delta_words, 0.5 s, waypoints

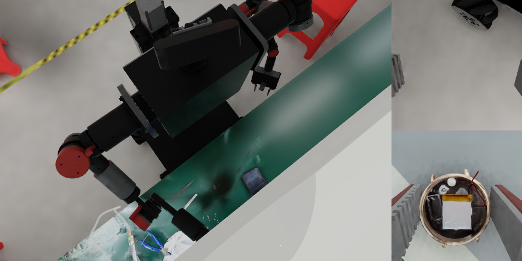R 217 1069 -207, 38 92 -2, -9 1 -100, 43. L 383 1425 484, 3 94 -34, -91 17 38, 70. Base. Head -18 52. Camera 1104, 0 98 17, 100 0 0

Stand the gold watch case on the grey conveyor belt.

R right 28 up 3 near 64 tipnear 1 cw 24 tipright 2 close 43 E500499
